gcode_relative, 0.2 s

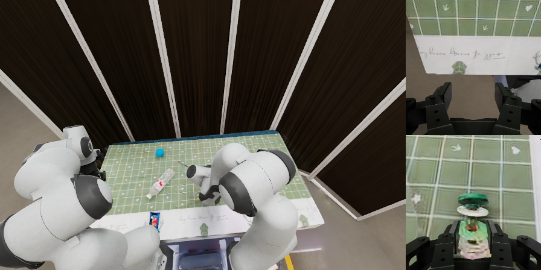R 343 -145 39, 7 -50 -86, -99 -13 0, 30. L 284 511 248, -47 -3 -88, 7 -100 0, 50. Camera -80 -44 1064, 65 0 -76, -2 -100 -2

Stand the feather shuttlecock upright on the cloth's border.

T1 G91 G1 X-1.0 Y0.2 Z22.3 A0.0 B0.0 C0.0 S0.0
